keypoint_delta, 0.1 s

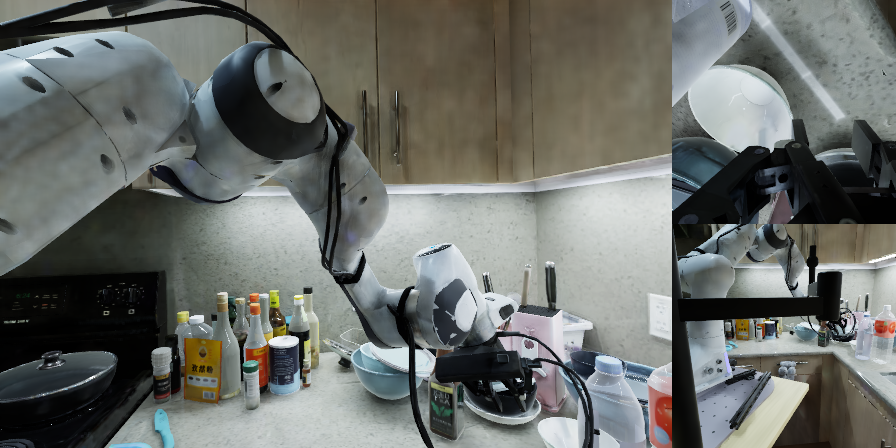R 323 350 620, 46 88 15, -78 31 54, 36. Camera 477, 0 0 100, 100 2 0

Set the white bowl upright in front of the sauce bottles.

R520515521510491493512498491
